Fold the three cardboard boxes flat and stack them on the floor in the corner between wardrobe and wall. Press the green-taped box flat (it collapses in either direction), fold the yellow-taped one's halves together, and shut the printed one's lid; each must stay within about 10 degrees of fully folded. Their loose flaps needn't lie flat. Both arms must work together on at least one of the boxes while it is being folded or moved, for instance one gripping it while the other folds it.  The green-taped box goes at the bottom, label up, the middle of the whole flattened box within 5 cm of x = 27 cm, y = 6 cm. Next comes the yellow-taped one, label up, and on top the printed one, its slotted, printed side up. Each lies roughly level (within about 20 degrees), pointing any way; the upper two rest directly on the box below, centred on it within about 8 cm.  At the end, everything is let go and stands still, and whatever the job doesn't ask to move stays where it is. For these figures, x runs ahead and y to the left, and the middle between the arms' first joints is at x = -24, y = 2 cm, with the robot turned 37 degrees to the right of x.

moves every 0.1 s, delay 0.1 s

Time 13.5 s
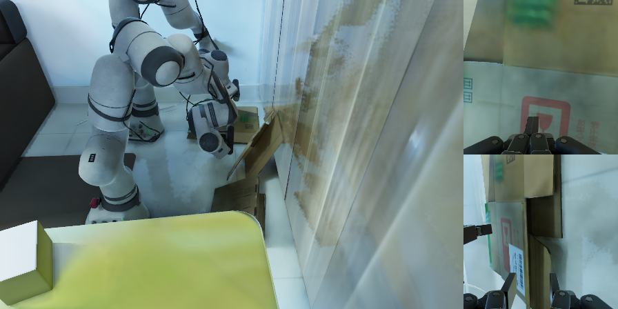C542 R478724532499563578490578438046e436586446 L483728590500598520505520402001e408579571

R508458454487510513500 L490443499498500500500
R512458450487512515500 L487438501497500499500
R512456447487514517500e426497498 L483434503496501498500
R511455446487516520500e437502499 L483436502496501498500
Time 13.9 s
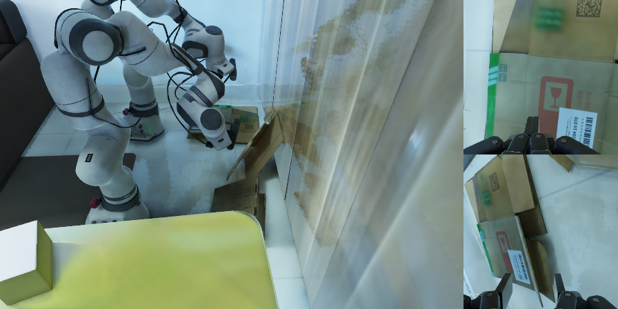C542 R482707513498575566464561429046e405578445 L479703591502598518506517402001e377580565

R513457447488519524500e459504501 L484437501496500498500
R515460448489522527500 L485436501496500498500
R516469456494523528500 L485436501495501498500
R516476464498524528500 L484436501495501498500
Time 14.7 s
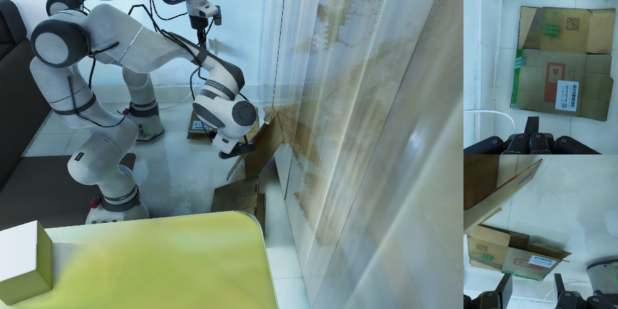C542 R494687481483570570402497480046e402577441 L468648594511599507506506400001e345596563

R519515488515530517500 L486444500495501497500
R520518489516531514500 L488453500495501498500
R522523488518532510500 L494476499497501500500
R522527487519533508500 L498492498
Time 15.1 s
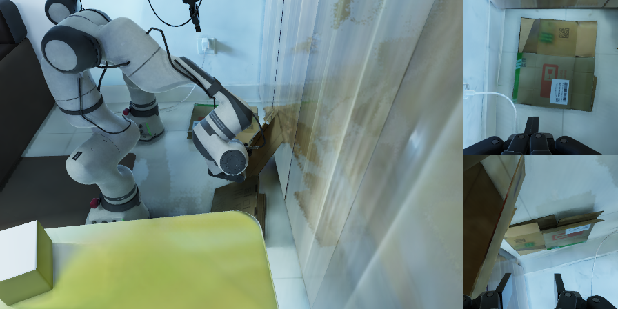C542 R502694476507549587406473522046e414577435 L463629595515599501506500400001e344597563

R520524488516526504500 L502502498
R516519491511520501500 L501500498
R511507496505510500500 L499499498
R503502499 L498500498
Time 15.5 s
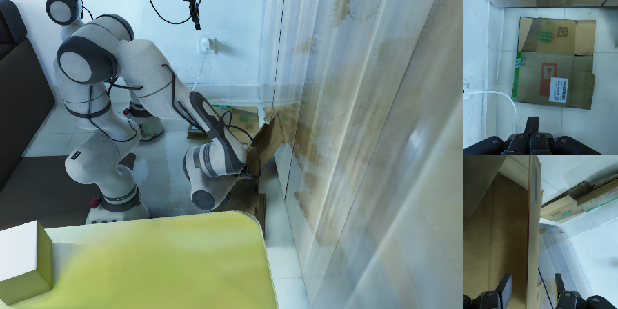C542 R507702472532533589418463543046e423579429 L464629595514599501506500400001e345596564

L498500498
L499500498
hold
hold
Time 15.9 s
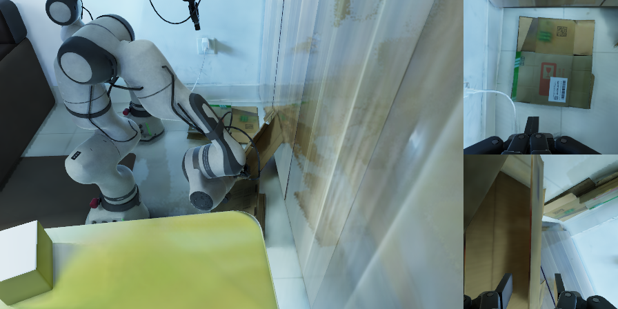C542 R508702472531534589418463543046e425579429 L463629595514599501505500400001e344596564

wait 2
R505508518
R510515536
R513520546
R514517540
R512511527
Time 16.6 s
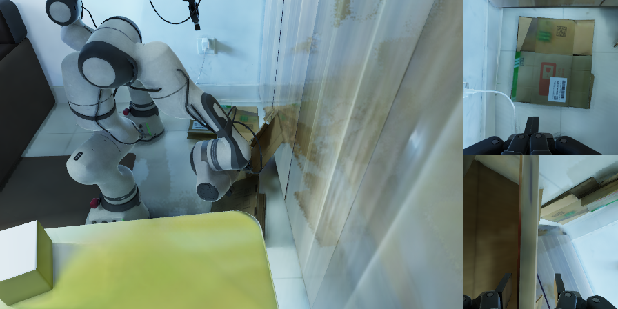C542 R512708488531534589418463543046e431581429 L463629595514599501505500400001e344596564

R508509522
R506504510
R503502503
R501501499500500500460
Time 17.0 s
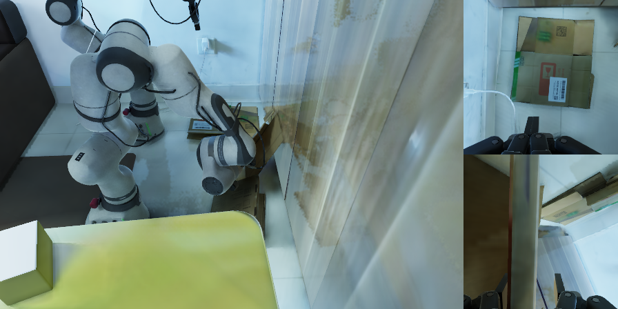C542 R514710493531534589418463543046e436583430 L463629594514599501505500400001e344596564

R500500500500500500460
R500500500500500500460
R500500500500500500469
R500500500500500500479
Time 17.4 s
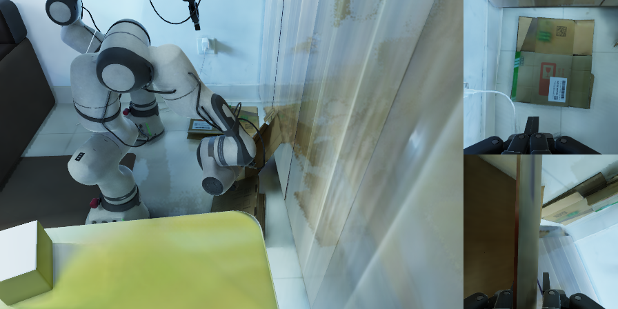C542 R514711493531534589418463543012e437583430 L463629594514599501505500400001e344596564

R500500500500500500489
hold
hold
hold
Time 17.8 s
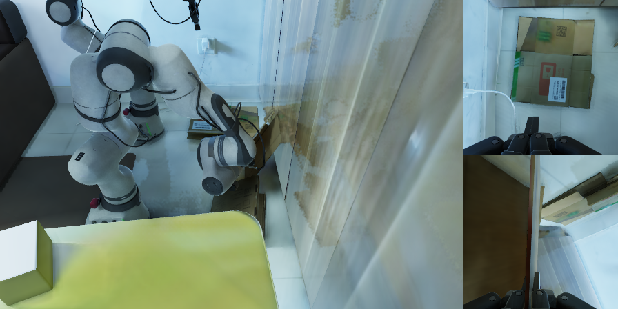C542 R514711493531534589418463543003e433582431 L463629594514599501505500400001e344596564

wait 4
R494484499500500494497
R488468499500500488497
R484462498501501487497
R485469499501501489497
R494486500501501494497
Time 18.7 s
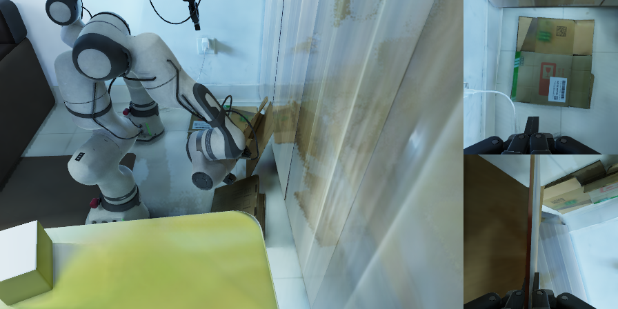C542 R509698493537528589413478543003e423579434 L463629595514599501505500400001e344596564

R499496500
hold
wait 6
R500500518490491489497
R500499537481483478497
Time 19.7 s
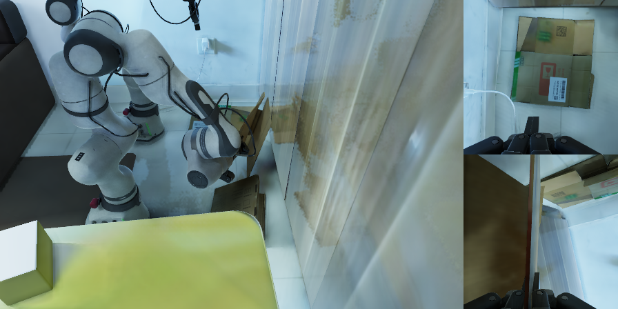C542 R509697495536529589409488540003e419578437 L464629595514599501505500400001e344596564

R495500550479479474497
R487503547482479473497
R479510544486478473497
R478511547488477473497
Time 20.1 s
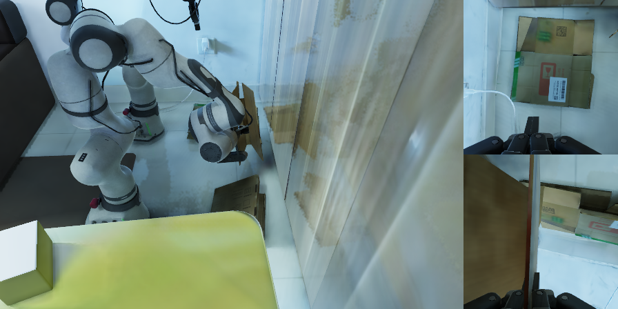C542 R503698516521542588406534506003e418578441 L464629595514599501505500400001e344596564

R478513551490477472497
R478513551492477471497
R480515553495478470497
R484515555497478469497
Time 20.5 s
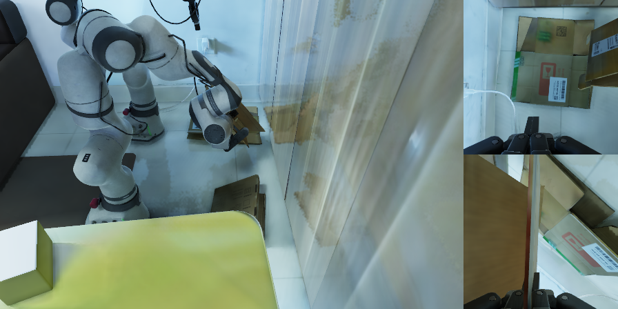C542 R493703539508547588435569469003e427581444 L464629595514599501505500400001e344596564

R490515557501479469497
R495514558503479469497
R505512559507480470497
R510511560509481471497
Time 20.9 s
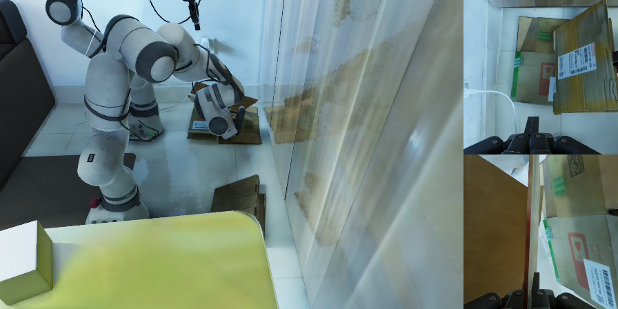C542 R489708564500540592486591460003e445590448 L464629595514599501505500400001e344596564

R510508540508487480497
R506506521504493490497
R502499504501497496497e498501506
R500498502
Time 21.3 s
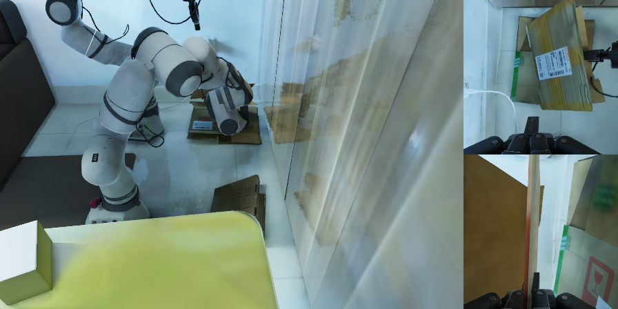C542 R493710575496533594509594467003e456598452 L464629595514599501505500400001e344596564

R498500499
hold
hold
hold
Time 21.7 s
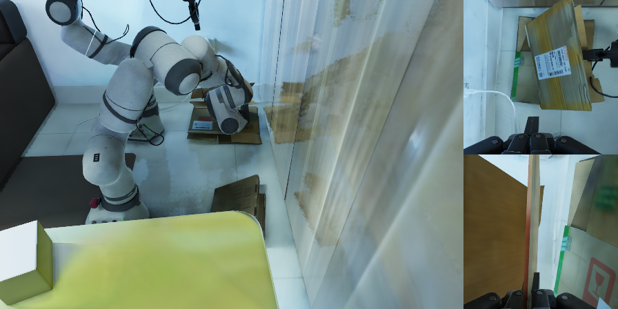C542 R493710575495534594508594467003e455598453 L464629595514599501505500400001e344596564

hold
hold
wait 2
R499520504 L505526499503500501500
R498539507 L510552497506500503500
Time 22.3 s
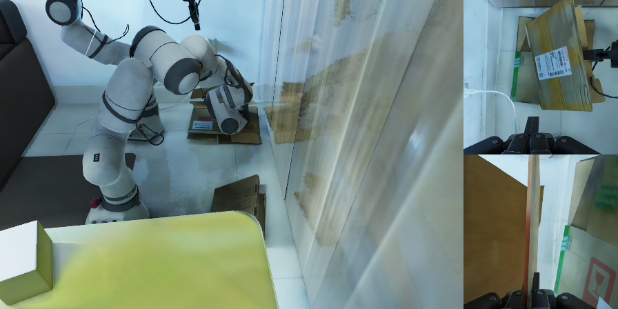C542 R492712575495534594509594467003e458601454 L464631594513599502505501400001e345596563

R499553510 L514571496508499504500
R502550509 L513566496508499504500
R502535507 L513562497508499504500
R500527505 L514564497508499504500
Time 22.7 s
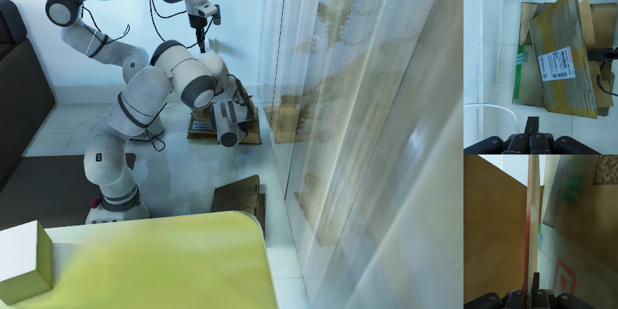C542 R491732578495534594509594467003e466612459 L469660592506599513505512401001e348594562

R501516503 L514565497508499503500
R502510501 L514564497509500503500
R501504501 L513564497508500503500
R501502501 L512565497506499503500
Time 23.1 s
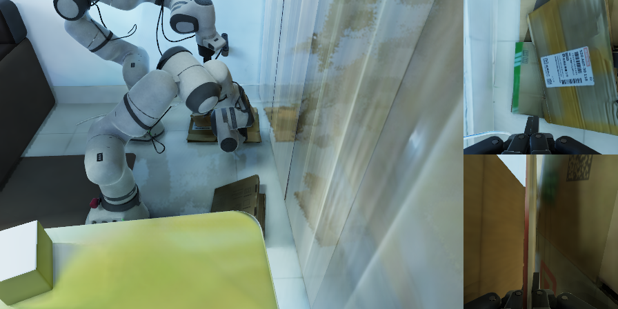C542 R491736579495533594509594467003e469616460 L474688590500597524505524403001e362586561

R501502501 L508565500503500501500
R501502500 L504565500
R501502500 L501563501
R500502500 L501561500
